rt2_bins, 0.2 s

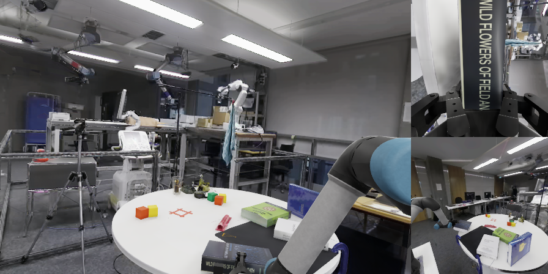R 534 316 74, 65 -72 -22, 15 -17 97, 46. Camera 74 917 530, 74 -67 -6, -66 -75 7

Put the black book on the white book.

0 128 127 129 128 128 128 223
